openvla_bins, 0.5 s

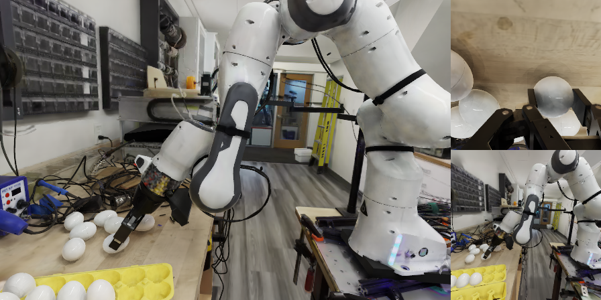R -259 217 592, -59 79 15, 2 20 -98, 43. Camera 382, 5 -98 -20

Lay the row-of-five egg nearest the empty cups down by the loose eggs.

127 133 129 128 128 129 10
